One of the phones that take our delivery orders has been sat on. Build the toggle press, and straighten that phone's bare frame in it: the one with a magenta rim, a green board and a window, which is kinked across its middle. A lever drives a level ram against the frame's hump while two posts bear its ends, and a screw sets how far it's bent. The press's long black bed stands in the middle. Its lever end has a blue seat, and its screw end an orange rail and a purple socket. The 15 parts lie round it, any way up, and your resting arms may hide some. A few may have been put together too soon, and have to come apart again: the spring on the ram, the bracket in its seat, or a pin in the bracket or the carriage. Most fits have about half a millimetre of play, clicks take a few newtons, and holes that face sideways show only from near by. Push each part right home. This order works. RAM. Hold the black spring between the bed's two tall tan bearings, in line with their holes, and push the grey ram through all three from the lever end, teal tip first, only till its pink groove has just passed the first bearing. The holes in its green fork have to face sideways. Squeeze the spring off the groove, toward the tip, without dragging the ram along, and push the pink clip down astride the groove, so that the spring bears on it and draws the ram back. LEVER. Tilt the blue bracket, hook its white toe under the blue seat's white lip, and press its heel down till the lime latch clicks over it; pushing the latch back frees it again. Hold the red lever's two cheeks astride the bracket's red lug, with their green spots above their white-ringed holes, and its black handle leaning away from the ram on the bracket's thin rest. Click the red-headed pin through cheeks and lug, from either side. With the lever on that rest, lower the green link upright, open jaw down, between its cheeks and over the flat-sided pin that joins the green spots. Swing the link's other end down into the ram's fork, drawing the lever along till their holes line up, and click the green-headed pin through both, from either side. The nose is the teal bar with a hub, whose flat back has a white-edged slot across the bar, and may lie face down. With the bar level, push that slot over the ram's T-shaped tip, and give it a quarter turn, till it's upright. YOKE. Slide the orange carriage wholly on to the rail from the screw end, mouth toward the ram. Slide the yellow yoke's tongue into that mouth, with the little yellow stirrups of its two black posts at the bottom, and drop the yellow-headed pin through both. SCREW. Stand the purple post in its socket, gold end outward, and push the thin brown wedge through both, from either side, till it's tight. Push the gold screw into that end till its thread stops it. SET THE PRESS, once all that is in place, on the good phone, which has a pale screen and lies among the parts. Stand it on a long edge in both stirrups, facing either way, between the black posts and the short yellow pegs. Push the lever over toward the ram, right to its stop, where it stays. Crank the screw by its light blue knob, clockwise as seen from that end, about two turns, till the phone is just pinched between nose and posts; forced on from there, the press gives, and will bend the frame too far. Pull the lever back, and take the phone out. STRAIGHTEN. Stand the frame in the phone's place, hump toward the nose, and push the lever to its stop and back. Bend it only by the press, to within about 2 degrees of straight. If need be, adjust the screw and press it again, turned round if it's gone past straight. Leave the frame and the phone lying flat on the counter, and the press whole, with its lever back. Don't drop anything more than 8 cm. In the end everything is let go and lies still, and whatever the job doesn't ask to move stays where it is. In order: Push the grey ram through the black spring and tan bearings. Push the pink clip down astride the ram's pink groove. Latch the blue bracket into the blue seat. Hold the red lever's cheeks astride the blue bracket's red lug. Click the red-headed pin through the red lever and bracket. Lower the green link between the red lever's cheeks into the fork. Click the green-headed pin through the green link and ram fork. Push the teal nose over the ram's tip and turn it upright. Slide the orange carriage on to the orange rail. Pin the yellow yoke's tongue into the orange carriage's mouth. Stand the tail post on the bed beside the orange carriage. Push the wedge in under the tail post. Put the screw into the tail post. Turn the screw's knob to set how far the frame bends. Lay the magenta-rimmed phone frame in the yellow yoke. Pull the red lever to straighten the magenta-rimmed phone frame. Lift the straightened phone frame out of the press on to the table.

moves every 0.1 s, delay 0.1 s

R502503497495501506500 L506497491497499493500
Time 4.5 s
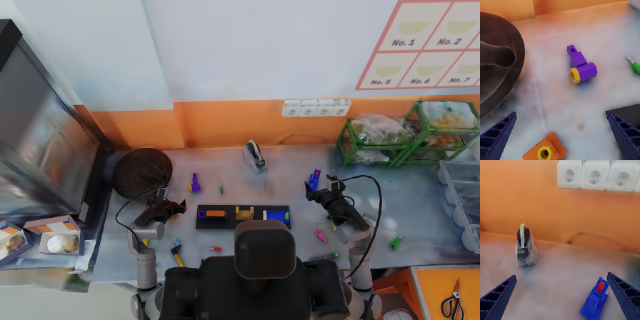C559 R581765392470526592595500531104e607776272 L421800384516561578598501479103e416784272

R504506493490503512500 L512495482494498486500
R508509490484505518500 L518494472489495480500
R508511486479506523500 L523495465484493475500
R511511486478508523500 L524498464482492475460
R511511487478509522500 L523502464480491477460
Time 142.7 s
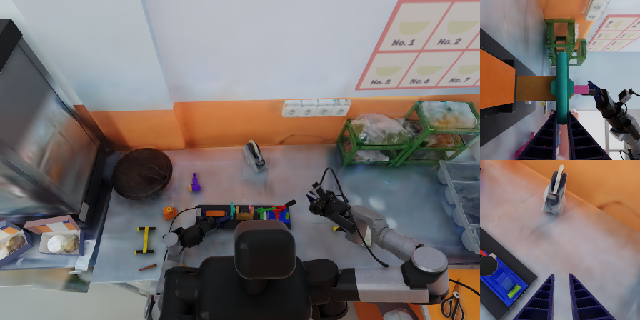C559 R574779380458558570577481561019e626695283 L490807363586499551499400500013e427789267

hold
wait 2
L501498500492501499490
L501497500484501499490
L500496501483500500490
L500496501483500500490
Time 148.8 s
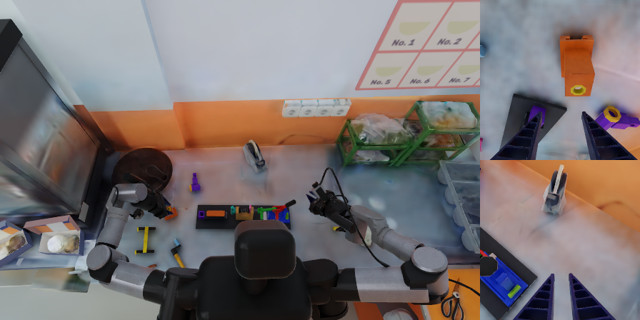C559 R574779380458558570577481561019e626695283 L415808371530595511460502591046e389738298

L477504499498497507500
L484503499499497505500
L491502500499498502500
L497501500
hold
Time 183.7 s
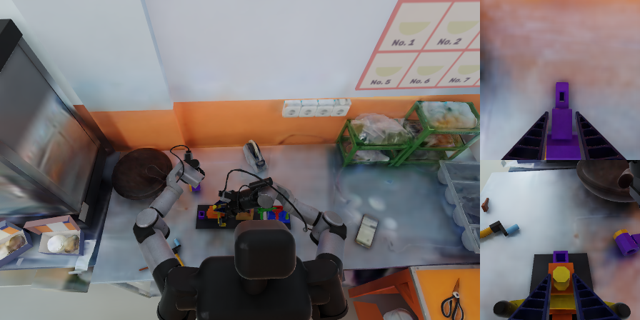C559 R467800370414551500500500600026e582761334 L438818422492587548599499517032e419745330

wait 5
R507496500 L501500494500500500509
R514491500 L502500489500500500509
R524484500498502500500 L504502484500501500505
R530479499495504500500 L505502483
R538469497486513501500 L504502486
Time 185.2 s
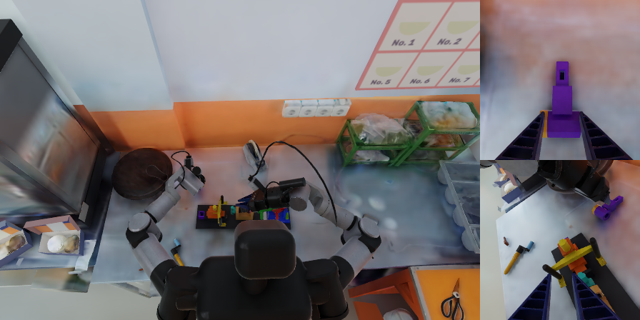C559 R496776367414548514538542582026e610748323 L439817415492587549599499516040e413745326

R542474496477523504500
R542478498477523504500
R542483498477523504540
R542485499478524504540
R542488499478525505540
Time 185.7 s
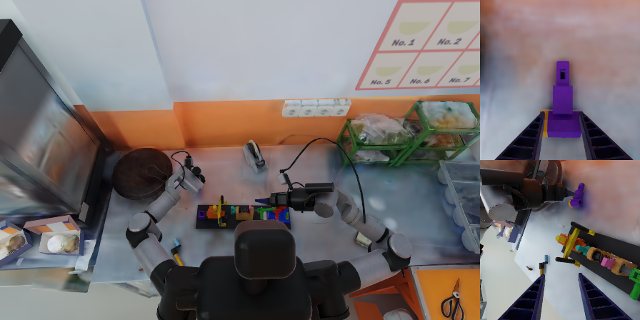C559 R518763365419551530558574534049e625734306 L439818415492587549599499517040e413746326

R541490499478525505532
R541496500478525505519e510475462
R541498500478525505507e507496464
R542500499478525506500
R542500500480525506500
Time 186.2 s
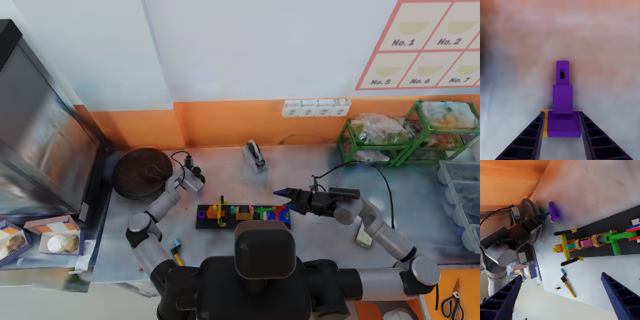C559 R537760365429556542553582479090e631721288 L439818415492587549599499516040e413746326

R542504500480526506500
R542506500481527507500
R542509499482528507500
R542511498482528507500
R541513497482527507500
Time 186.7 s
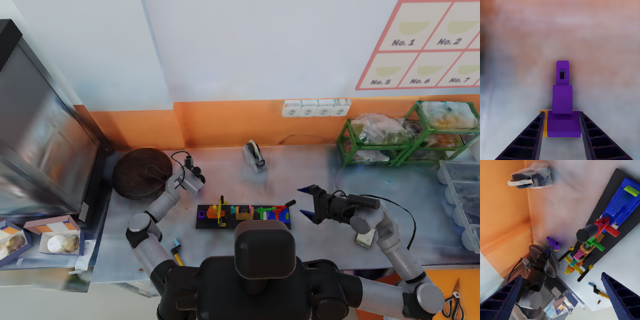C559 R561762364445565553513568428091e631727271 L439818415492587549599499516040e413746326

R543515498483528507500
R544518497484529507500
R543520496485529507500
R543523495486530508500
R544524494486531508500
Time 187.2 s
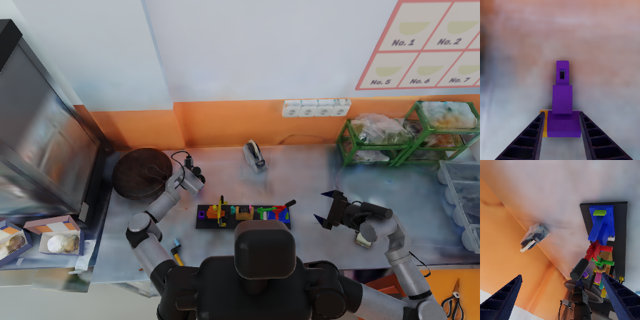C559 R583771362464575556461543418091e629728259 L439818415492587549599499516040e413746326

R544526493487531507500
R544527493488531507500
R545530490489531507500
R546532489491532507500
R545534487492533507500
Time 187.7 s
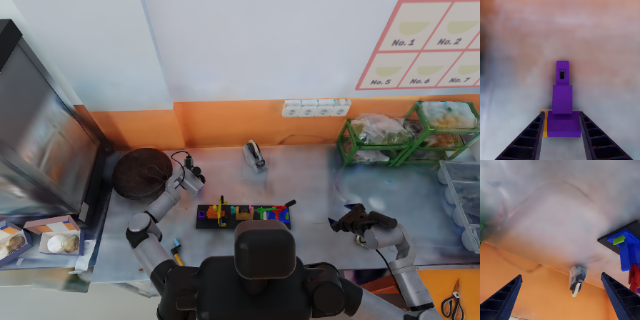C559 R606785358485583554416519449091e626727252 L439818415492587549599499516040e413746326

R545536486492533506500
R546538484494533505500e496513492
R546539482495532505500e495519492
R544541480497532505500
R546541480498533504500
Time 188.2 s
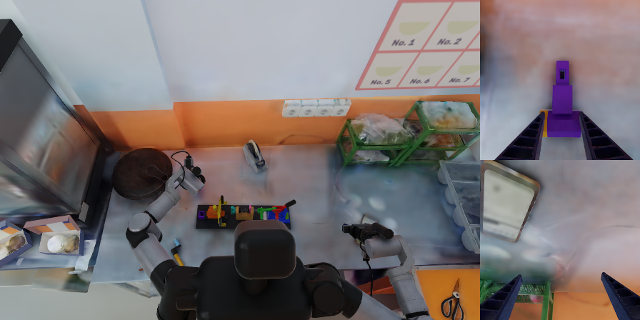C559 R631803350508587548400506507091e623732247 L439818415492587549599499516040e413746326

R537537482499527503500
R531530485499522502500
R522522488499516502500
R516516491500511501500e493519499
R508509495500506500500e495513498
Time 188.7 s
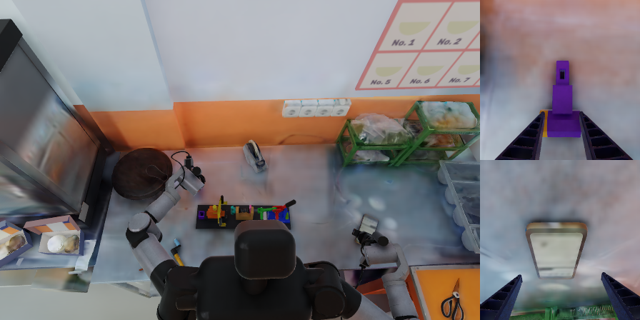C559 R647818343524588541412502547091e620742246 L439818415492587549599499516040e413746326

R501504498
hold
hold
hold
L499509504
L499518508500501500500
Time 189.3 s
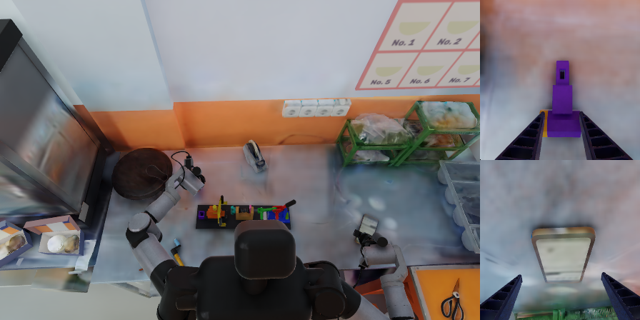C559 R648820342525588540413502550091e619745246 L439818415493587549599499516040e413746326

L497520509
L495517508
L496512507
L496510506
L497507505
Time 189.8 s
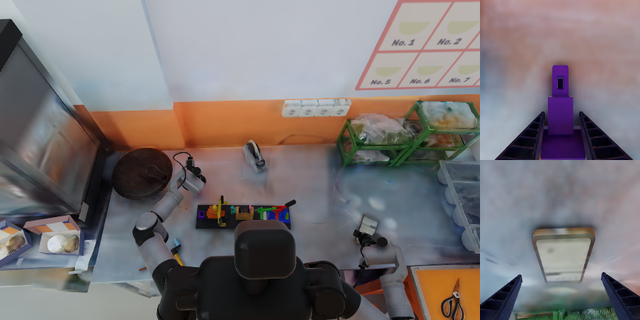C559 R648820342525588540413502550091e619745246 L439827418493587548599499515040e417749328

L497504504
L498501503
L499499502
L499499502
L499499502
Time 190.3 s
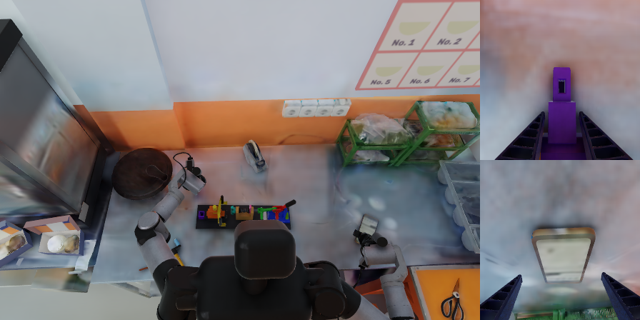C559 R648820342525588540413502550091e619745246 L439829419493587548599499515040e419750329

L499499502
L499499501
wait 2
L500499500501500500460
L500499500501500500460
L500501499500500500474
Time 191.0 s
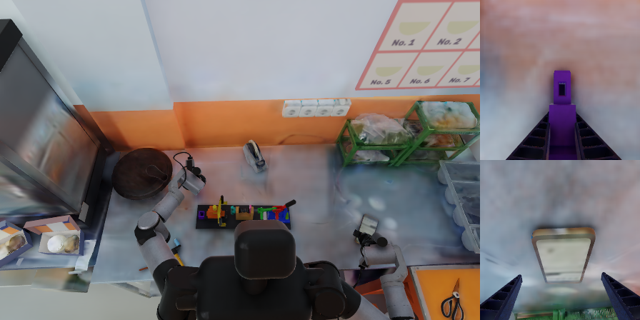C559 R648820342525588540413502550091e619745246 L438828420493587549599499515026e419750329

L500501500500500500475
L500501500500500500475
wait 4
R488493504500497502500 L500495499
R476486509500493505500 L500488499
R462476515501489506500 L506475498501504500490
R453471518502487507500 L512466497502508499490
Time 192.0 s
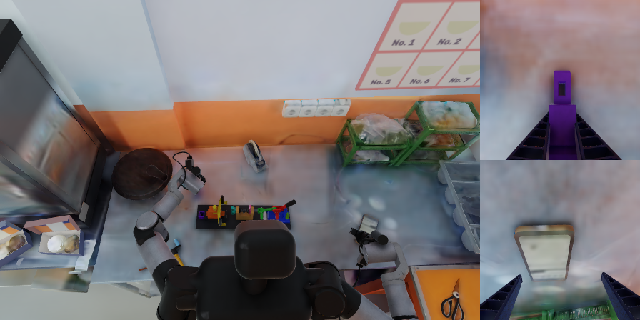C559 R641816344517589541410497544091e621743247 L438825419493587549599500514026e417749328

R448469520503484508500e505496508 L527460489505520499490
R449470520503483508500e506499511 L539457483508529499490
R449469521503482507460 L544458478508532498490
R449469520504481506460 L543458478507531498490
R448469520505480506460 L542457478508531499490e485490487
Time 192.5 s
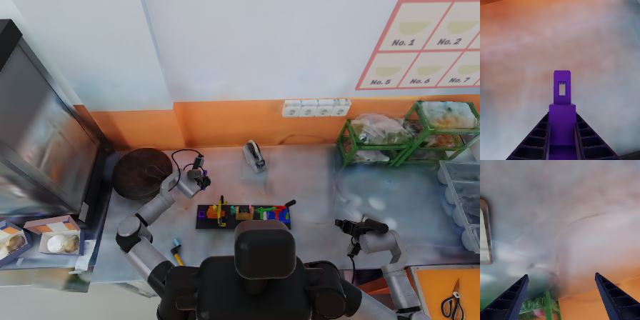C559 R614801355491588546403482514067e624739252 L454805411518582555596498471026e405741322

R448469520505479506475 L543457479508531498490e489492489
R448469519505478505488 L542457478507530498490
R449471518506478504500e507500532 L540457479508530498490
R449472517506477504500e506500534 L541455480509530498490
R448472517507476504500 L540456480508530498490
